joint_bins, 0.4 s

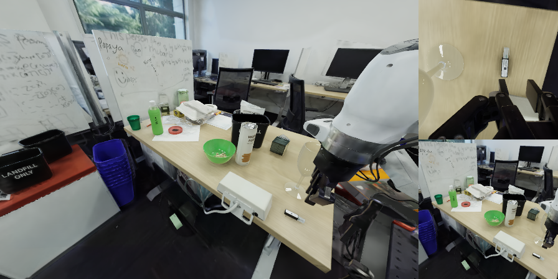R joints 0 0 14 -166 -18 165 11, 330 80 127, 2 -9 -100, -31 95 -9, 30. Camera 330 450 451, 65 -54 -53, -63 -78 3

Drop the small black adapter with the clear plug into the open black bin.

128 138 122 131 104 135 145 86
